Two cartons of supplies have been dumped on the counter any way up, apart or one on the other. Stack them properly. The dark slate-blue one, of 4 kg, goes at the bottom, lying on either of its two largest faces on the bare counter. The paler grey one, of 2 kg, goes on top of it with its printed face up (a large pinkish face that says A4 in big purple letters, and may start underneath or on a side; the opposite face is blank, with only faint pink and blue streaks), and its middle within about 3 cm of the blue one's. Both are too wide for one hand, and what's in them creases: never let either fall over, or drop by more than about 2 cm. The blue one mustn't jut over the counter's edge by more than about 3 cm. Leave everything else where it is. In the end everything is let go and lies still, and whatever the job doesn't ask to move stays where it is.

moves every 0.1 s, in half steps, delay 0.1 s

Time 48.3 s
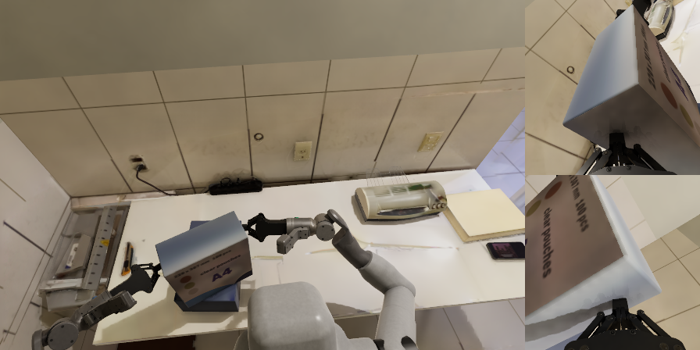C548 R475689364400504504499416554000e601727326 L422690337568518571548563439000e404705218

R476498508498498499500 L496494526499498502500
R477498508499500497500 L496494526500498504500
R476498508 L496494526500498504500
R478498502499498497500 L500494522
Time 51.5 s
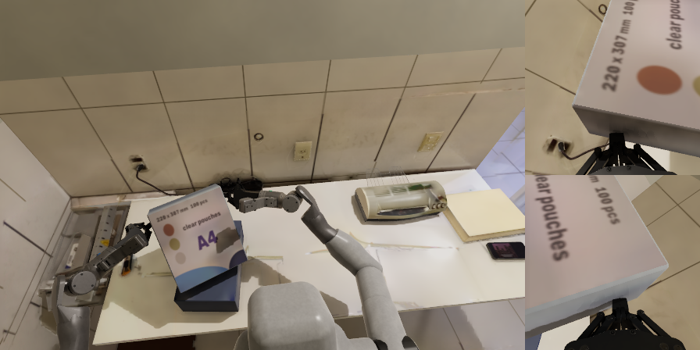C548 R456697404404514525504422562000e576718340 L401697376542528586554569452000e389697241

R470500488502496501500 L519506518501502503500
R469504492 L517508522503502503500
R467504491500496500500 L517510524503502503500
R467504491 L517510522501502503500
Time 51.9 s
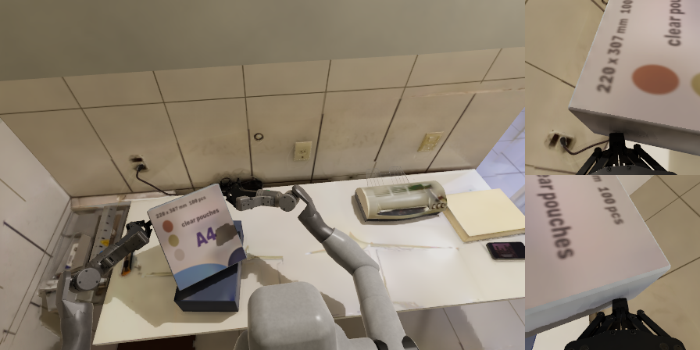C548 R454700408405515527505422562000e574718341 L399700380538528588554570454000e388696243

R465504491500496500500 L517510522501502503500
R464504493 L518510524501502503500
R469498486501496503500 L521506519
R468498483501496503500 L523506518501504503500
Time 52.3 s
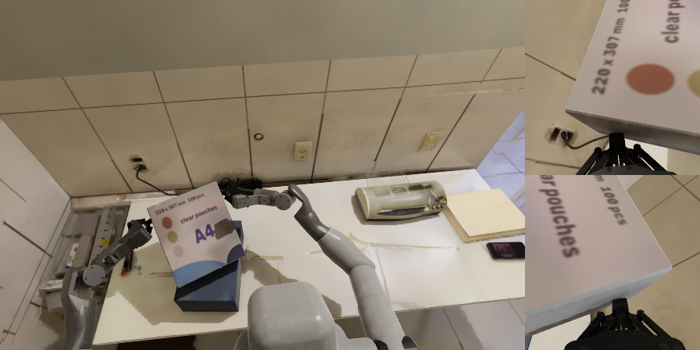C548 R452704412406517529506423563000e571717341 L397704384535529589555571456000e387695245

R466502487502496501500e485488505 L522508519
R464504488500496500500e484484507 L522512521503504503500
R465504486 L522512521503502503500
R465502486501494503500 L524512522
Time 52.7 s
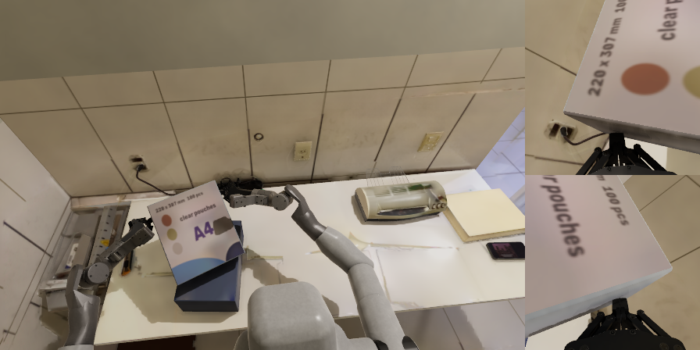C548 R450708416407519532506424564000e569716342 L395708387531530590555572457000e387694247

R464502488501494503500 L524510522501504503500
R466496482502494501500 L525504518
R465496480 L528506517504504501500
R464500482501496503500 L527508519504504501500e496504516
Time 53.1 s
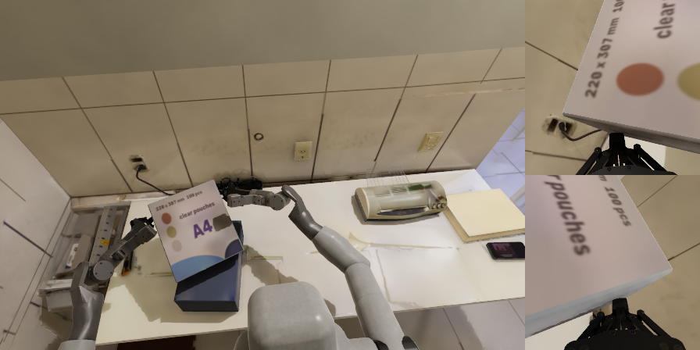C548 R448712419408521534507424565000e566715342 L393712390528531591555572459000e386693250

R462502483 L527510519503504503500
R462502483501494503500e483484504 L527510519503504503500
R462502483501494503500e484482507 L529510520504504501500
R462500481502494501500 L530510522504504501500
